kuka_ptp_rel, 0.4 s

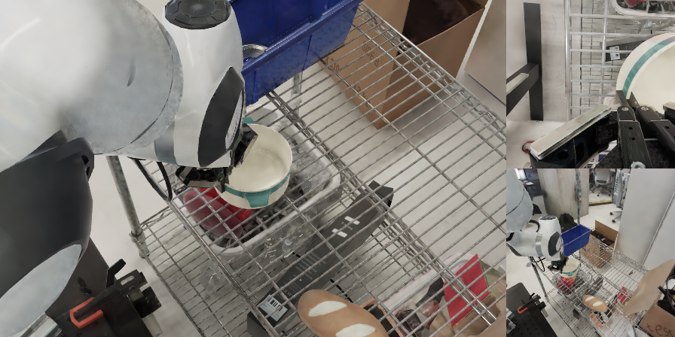R joints -4 36 24 -120 -33 150 127, 532 213 65, 2 -2 -100, 99 13 2, 3. Camera 301 -232 892, 29 45 -85, 84 -54 0

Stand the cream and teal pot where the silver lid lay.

PTP_REL {A1 0.55, A2 1.18, A3 -0.66, A4 0.49, A5 -0.57, A6 0.73, A7 0.24}
GRIP(0.0)
